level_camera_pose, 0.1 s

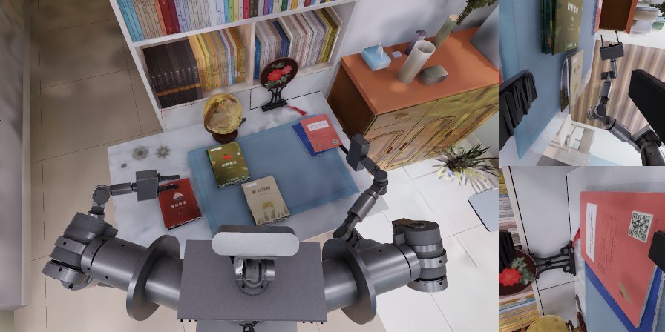R 516 1258 828, -31 35 88, 8 93 -35, 95. L -301 1199 548, 91 29 29, 24 -95 19, 67. Camera 1358, 2 88 47, 100 -2 0
R629814457469535588508593465095 L425800387591529529524405519067

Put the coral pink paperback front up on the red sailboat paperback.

R634821457469535588508593465096 L425800387591529529524405519066
